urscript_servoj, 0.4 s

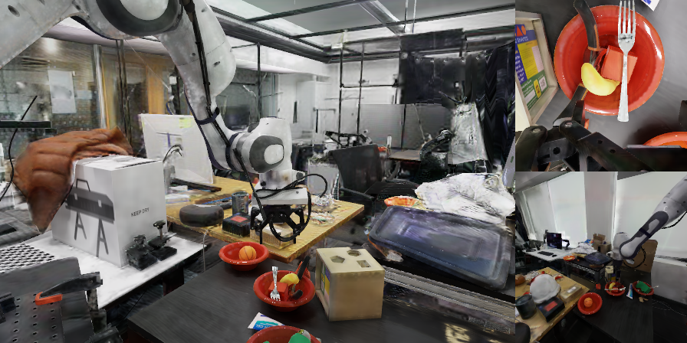R joints -3 47 9 -98 -14 147 -37, 665 70 178, 3 -2 -100, -78 63 -4, 87. Camera 160 -552 547, 56 80 -20, 82 -58 -1
servoj([-0.0511, 0.8278, 0.1626, -1.7147, -0.2505, 2.5684, -0.6491])
rq_move(1)

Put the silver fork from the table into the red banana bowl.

servoj([-0.0766, 0.8050, 0.1897, -1.7383, -0.2346, 2.5334, -0.6573])
rq_move(0)
